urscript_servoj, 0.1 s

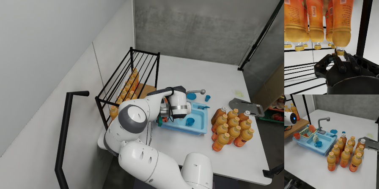R joints 79 65 -73 -140 125 46 -144, 411 305 322, -12 98 -14, -99 -12 0, 31. Camera -149 173 1152, 65 9 -76, 13 -99 0
servoj([1.3872, 1.1331, -1.2819, -2.4406, 2.1759, 0.8110, -2.5099])
rq_move(164)

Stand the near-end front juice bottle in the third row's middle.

servoj([1.3850, 1.1247, -1.2784, -2.4470, 2.1790, 0.8121, -2.5110])
rq_move(255)
